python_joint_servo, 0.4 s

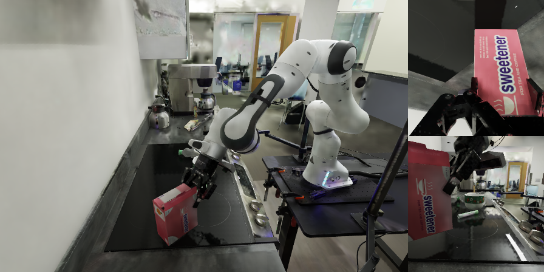R joints 27 24 0 -116 65 171 -76, 647 284 149, 45 38 -81, -64 77 1, 62. Camera 621 831 649, -4 -91 -42, -100 5 0
arm.servo_j([0.472, 0.427, 0.001, -2.025, 1.140, 2.993, -1.333])
arm.gripper.move(0.062)

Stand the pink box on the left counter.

arm.servo_j([0.911, 0.786, -0.404, -1.612, 0.770, 2.938, -0.502])
arm.gripper.move(0.021)
